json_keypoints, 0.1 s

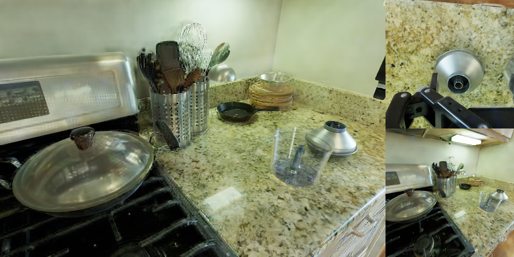R 408 -131 209, 5 -7 -100, -12 99 -8, 88. Camera 196 500 381, 78 -43 -47, -49 -87 -1
{"arm": {"points": [401.9, -122.4, 328.2, 414.7, -184.0, 212.7, 401.9, -77.3, 204.6]}}

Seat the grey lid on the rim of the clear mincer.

{"arm": {"points": [448.6, -131.3, 297.0, 459.7, -188.8, 179.2, 444.9, -82.0, 175.1]}}
